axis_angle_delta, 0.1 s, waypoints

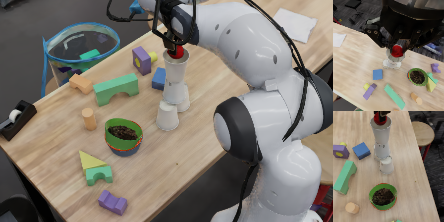R 552 -135 304, 0 0 -100, -55 84 0, 39. Camera -187 394 1130, 52 -35 -78, -56 -83 0

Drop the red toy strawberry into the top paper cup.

position: 0.1 0.1 -3.2; rotation: 0.24 0.68 -0.70 0.6; gripper: 2.0
